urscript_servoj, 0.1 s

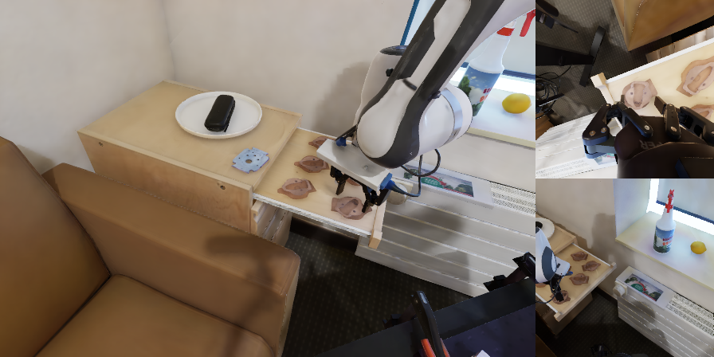R joints 11 33 1 -138 -4 171 75, 455 97 -10, 0 0 -100, 88 48 0, 70. Camera 45 432 492, 70 -21 -68, -24 -97 5
servoj([0.1859, 0.5830, 0.0163, -2.4084, -0.0733, 2.9923, 1.3046])
rq_move(55)

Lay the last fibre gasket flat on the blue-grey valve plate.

servoj([0.1860, 0.6156, 0.0136, -2.3949, -0.0754, 3.0139, 1.3038])
rq_move(53)
